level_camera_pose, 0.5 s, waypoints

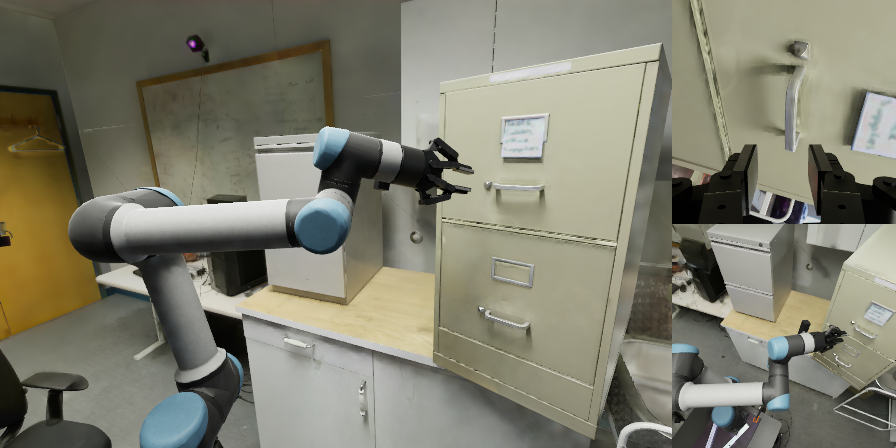R 251 84 659, 94 27 22, 22 -95 22, 29. Camera 645, -1 24 97, 100 5 0
R563521415594527522522405522029

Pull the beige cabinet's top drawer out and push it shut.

R590527420594526522522405522029
